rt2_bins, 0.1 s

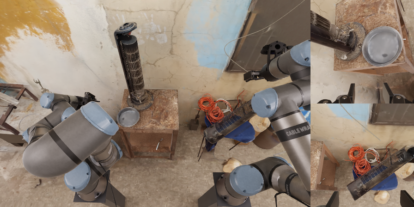R 378 -420 522, 47 -2 -88, 1 -100 3, 88. L 425 387 231, 44 -44 -79, -86 6 -51, 45. Camera -184 -5 1149, 56 4 -83, 3 -100 -3

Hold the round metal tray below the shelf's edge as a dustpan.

0 128 128 128 128 128 128 0 127 127 115 133 121 109 168
